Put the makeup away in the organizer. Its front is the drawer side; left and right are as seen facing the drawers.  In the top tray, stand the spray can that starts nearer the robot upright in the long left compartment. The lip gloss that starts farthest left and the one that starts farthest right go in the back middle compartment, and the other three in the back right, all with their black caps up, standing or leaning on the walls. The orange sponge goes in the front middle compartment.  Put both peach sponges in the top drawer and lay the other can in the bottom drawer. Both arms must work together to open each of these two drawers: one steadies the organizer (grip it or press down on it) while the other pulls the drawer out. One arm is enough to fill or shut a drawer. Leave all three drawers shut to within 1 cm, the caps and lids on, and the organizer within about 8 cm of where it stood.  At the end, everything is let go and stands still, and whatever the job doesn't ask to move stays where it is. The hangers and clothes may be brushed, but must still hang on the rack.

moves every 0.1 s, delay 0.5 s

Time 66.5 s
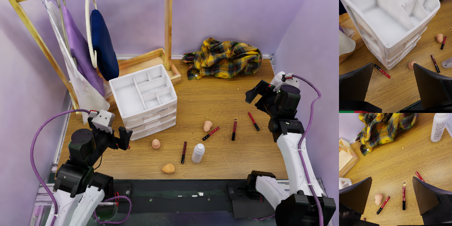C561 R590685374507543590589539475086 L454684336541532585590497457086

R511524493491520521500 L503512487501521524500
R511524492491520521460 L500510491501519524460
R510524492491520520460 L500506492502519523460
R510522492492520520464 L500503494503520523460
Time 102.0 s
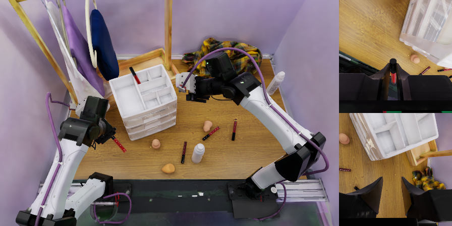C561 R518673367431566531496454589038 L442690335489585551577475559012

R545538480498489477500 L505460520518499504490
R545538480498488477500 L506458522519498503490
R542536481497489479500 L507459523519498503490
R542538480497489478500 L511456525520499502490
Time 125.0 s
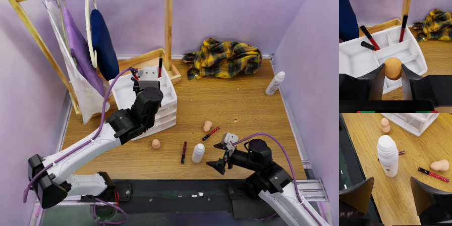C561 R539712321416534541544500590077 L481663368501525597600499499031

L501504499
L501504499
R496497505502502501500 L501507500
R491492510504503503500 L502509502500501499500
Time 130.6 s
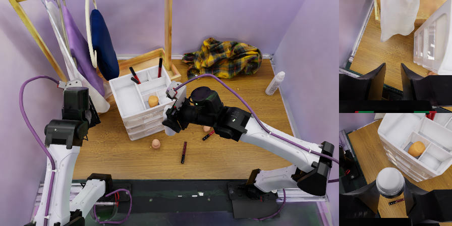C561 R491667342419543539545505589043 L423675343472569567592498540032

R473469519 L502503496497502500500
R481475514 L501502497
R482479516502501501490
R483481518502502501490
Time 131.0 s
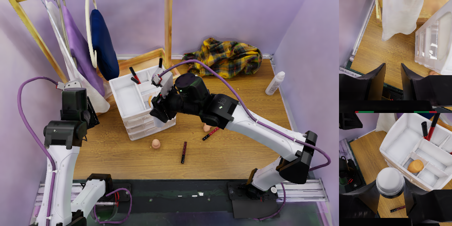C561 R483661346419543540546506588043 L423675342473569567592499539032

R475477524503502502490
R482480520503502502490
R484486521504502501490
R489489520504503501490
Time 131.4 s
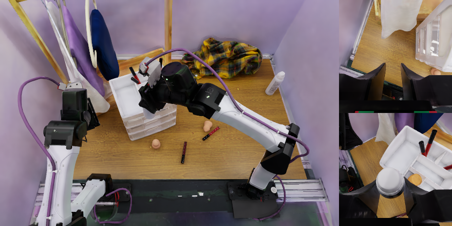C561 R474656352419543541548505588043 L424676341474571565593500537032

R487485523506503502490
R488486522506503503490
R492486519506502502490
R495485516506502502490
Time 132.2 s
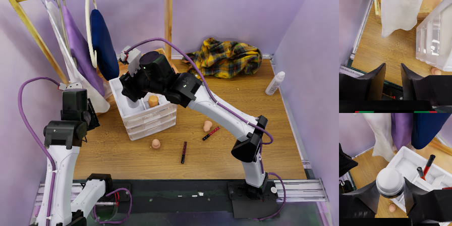C561 R458655363420539544550504587043 L424676341474571565593500537032

R501486513506501501490
R500484514506501502490
R504485511506501501490
R507484509505501501490
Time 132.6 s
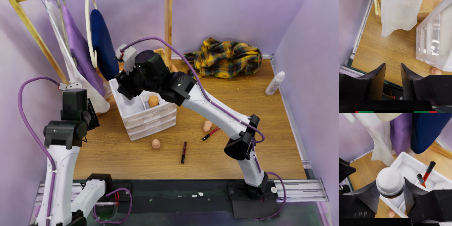C561 R455654365419538545550504586043 L424676341474571565593500537032

R508483508505501501490
R508483507505501501490
R508483507505501501490
R508484507505501501490
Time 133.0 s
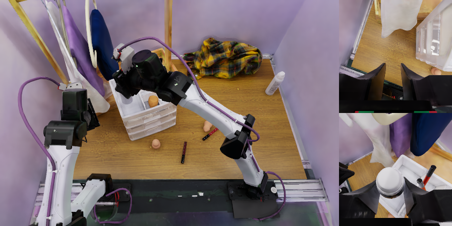C561 R453655367419537546551503586043 L424676341474571565593500537032

R508485507504501501490
R506490505503501500490
R504493501
R501498498
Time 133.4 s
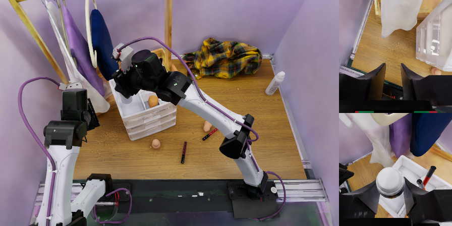C561 R453655367419536547551503586043 L424676341474571565593500537032

R499503497
R499505498
R499504499
R499503500
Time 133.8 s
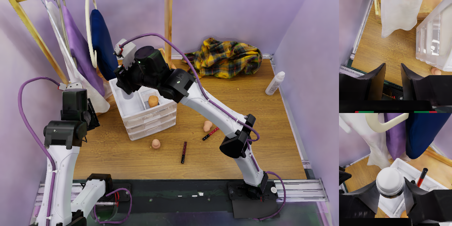C561 R455650370419533549552500585043 L424676341474571565593500537032

R499503499
R499502500
R499502500
R499502500
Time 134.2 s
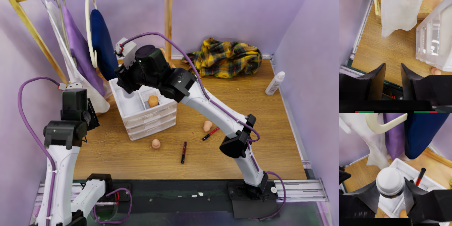C561 R455650370420534549552499585043 L424676341474571565593500537032

R499502500
R498501501501500502490
R496500503502500504490
R497510503502500504490
R501509500502500505490
R504503497503500507490
R505492496505499509490
R505487496505499509490
R504494497503499506490
R503497498502500504490
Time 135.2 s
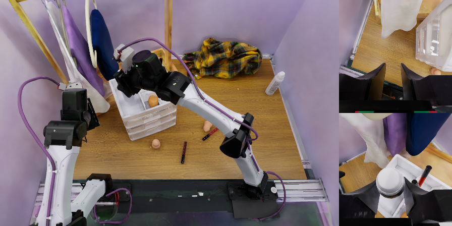C561 R453664371422540548552499585043 L424676341474571566593499537032

R504500497
R504500497
R505500496
R504500496499499500519
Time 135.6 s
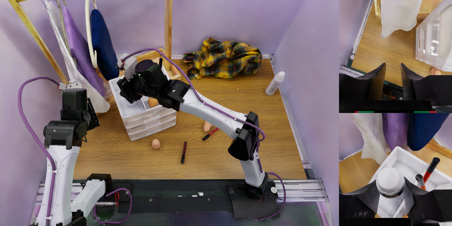C561 R454666370420536549552499585043 L424676341474571566593499537032

R504500496499499500519
R505500496499499500517
R505499497
R505497497
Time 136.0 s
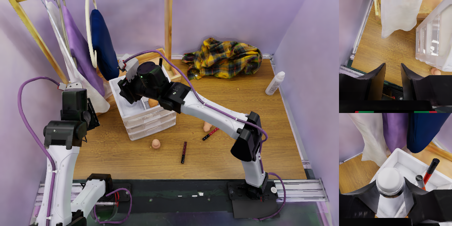C561 R454666370420533549552499585043 L424676341474571566593499537032

R504491498
R503489498
R507490495
R511494492
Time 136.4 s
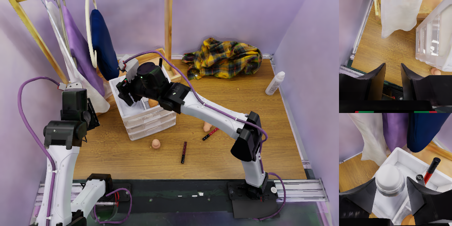C561 R454669370420535549552499585061 L424676341474571566593499537032

R520496486499499498500
R526493483
R532493478499498496500
R536496475499496494500
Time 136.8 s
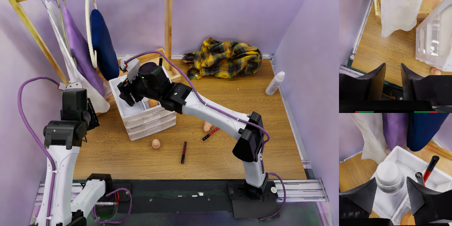C561 R456665369419533549552499585061 L424676341474571566593499537032

R539506475499493488500
R540516476500490483500
R529523483499491483500
R530533484499489479500
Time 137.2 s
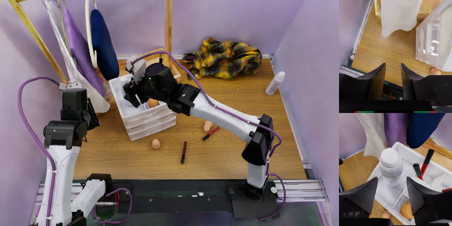C561 R463662364419533549552500586061 L424676341474571566593500537032

R533538484499487477500
R530539486499488478500
R534539485499487477500
R535538484500485477500
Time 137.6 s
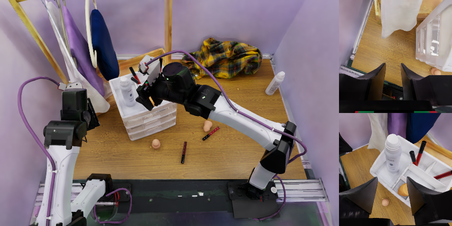C561 R475657358418536545547495588061 L424676341474571566593500537032

R530537486499487479500
R533541487499486478500
R535543487499486477500
R532542487498486479500
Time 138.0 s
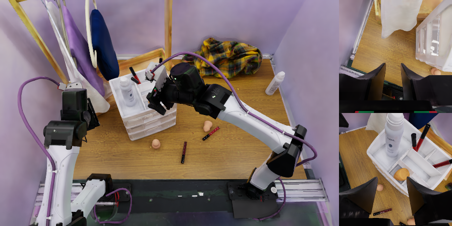C561 R484662355421547539538488592061 L424676341474571566593500537032

R534544488498486478467
R534544488498485478467
R531542489498486480476
R533544489498486479500
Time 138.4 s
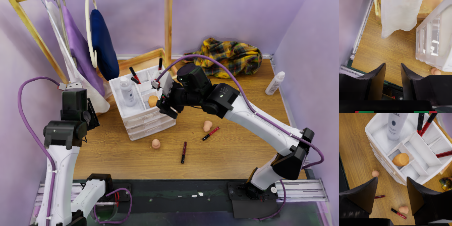C561 R493668353425558532526480595061 L424676341474571566593500537032

R535545490498485478500
R532541490498486480500
R533544491497486479500
R534545491497485478500
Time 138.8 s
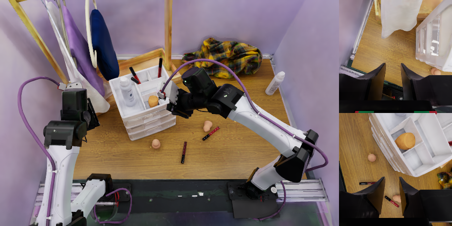C561 R503677351433569526512476596028 L424676341474571566593500537032

R531542491496487480500
R533544492496487479500
R534546493496486477500
R531543494496488479500
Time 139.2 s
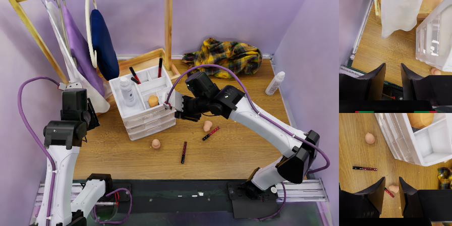C561 R511686351442578521499473596028 L424676341474571566593500537032

R533546494495487477500
R534550495495487476500
R531548494494488477500
R533553494493487475500
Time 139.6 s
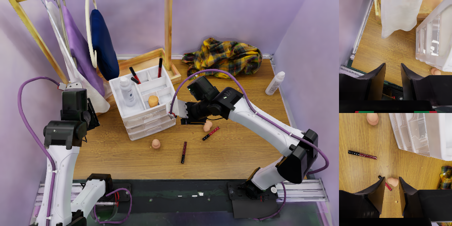C561 R518695350451586516485474595028 L424676341474571566593500537032

R532553494493487475500
R530548493493488477500
R528546493493489477500
R524540495494489479500
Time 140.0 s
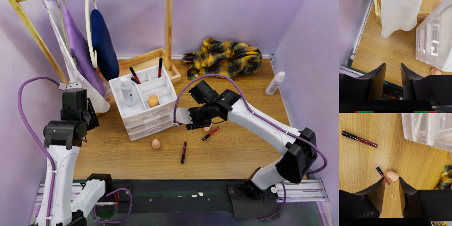C561 R525704350462592513472475593028 L424676341474571566593500537032

R522538495494490481500
R521536494494491482500
R518531494494492485500
R515526494494493486500
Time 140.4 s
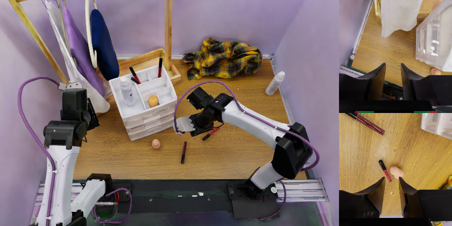C561 R532714350476597508460482590028 L424676341474571566593500537032

R514524493494494487500
R514524492493495487500
R515525491493495487500
R515525490493495487500
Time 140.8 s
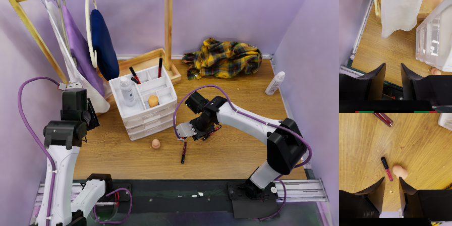C561 R535721350486599506453488587028 L424676341474571566593500537032

R515524490493495488500
R513521490493496489500
R512517491493497490500
R511516490493497491500
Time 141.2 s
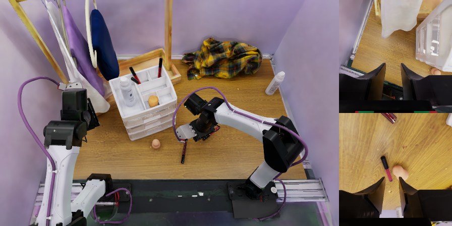C561 R536724351490599506449489586028 L424676341474571566593500537032

R511515490493497491500
R511515490493497491500
R511515490493498491500
R511513490494498491500
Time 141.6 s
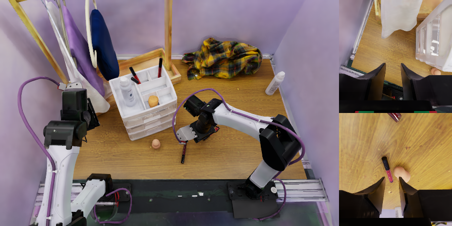C561 R537726351492600506448491585028 L424676341474571566593500537032

R508507492495499494500
R506502493497499496500
R504500494498499498500
R502499496
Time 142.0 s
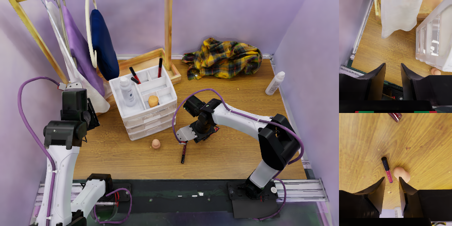C561 R538728351494600504447493584028 L424676341474571566593500537032

R500500498
hold
hold
hold
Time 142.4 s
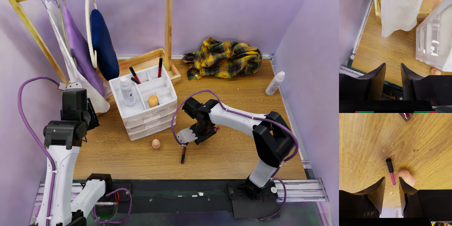C561 R540730349499600501446499584028 L424676341474571566593500537032

hold
R497504501501500501500
R496508503502501502500
R496514502
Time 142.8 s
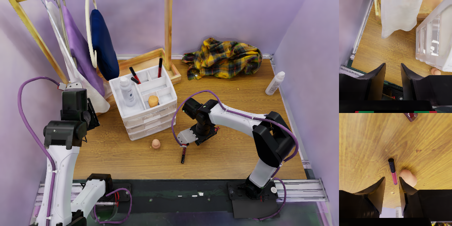C561 R540730349500600500445500584028 L424676341474571566593500537032

R495519503502501502500
R494521504502501502500
R494522505502501502500
R494519506502501502500
R495517506503501503500
R495513506502501502500
R496511505502501502500
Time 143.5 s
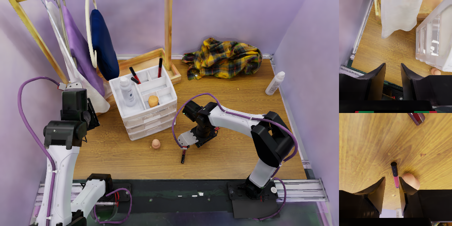C561 R541735347501600499445502583028 L424676341474571566593500537032

R495507506502501502500
R496507504
R496507505
R496507505
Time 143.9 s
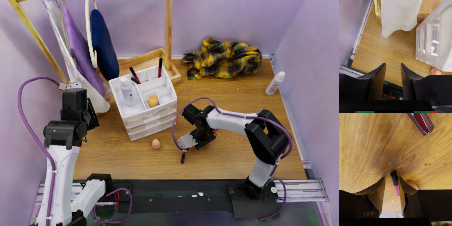C561 R541740347502600499445502583028 L424676341474571566593500537032

R496507504501502502472
R496507505501502502472
R497507502500501501482
R500507498499501500488
R500507498499501500488
R500507498498501500488
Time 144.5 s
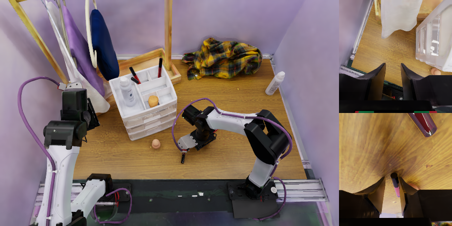C561 R540740348501600500445500583018 L424676341474571566593500537032

R503500495497501499490
R506493492495502498490
R503480492495503500490
R500467493496505502490
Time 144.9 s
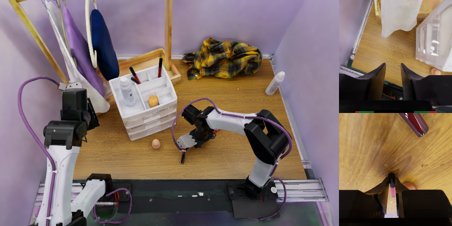C561 R540740348500600501445499583012 L424676341474571566593500537032

R494451497497509508490
R485437506500514515490
R479428512503518521490
R478426514502521523490
R478430514501522523490
R476431513500523524490
R473432515500523524490
